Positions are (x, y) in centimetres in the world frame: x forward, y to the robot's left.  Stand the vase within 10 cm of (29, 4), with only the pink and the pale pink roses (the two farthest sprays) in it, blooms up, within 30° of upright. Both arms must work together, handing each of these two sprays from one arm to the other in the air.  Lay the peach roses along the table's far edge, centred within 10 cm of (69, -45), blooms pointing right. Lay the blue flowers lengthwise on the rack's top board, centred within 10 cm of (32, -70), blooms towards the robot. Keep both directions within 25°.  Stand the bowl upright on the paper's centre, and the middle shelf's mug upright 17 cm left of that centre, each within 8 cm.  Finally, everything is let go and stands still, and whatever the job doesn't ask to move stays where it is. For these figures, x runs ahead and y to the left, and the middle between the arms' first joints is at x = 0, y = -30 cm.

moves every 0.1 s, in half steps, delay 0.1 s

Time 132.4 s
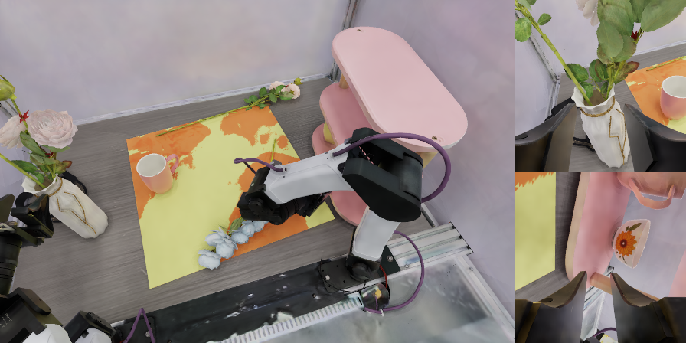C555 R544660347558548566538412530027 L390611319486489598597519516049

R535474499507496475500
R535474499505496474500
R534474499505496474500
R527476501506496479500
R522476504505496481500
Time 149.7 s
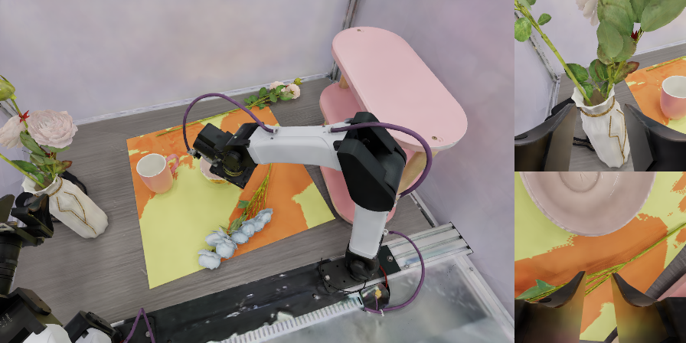C555 R488664363488586550549461578028 L390611319486489598597519516049

R530470543538562535500
R532470544540560536500
R530470543540560536500
R532472544540560536500
R531470546542560536500
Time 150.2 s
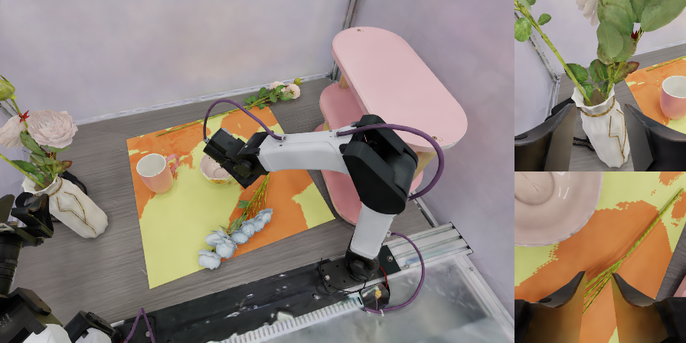C555 R493666368493577564574461555028 L390611319486489598597519516049

R533472546542560536500
R533470546544560537500
R535470545543558539500
R537470545545558539500
R540470544545558539500
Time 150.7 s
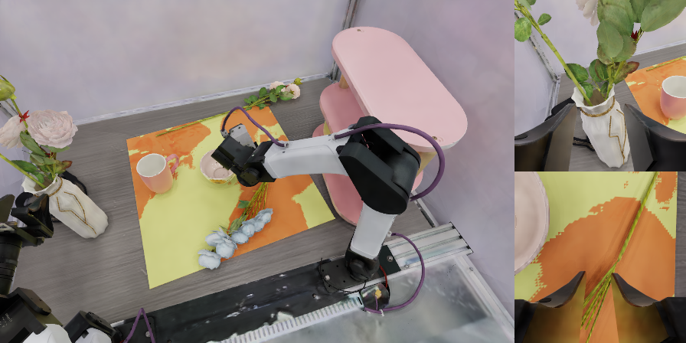C555 R499669373501567575591468527028 L390611319486489598597519516049

R540468544545558539500
R538466542546556537500
R532464534540546530500
R531466529537540525500
R530468525533536522500
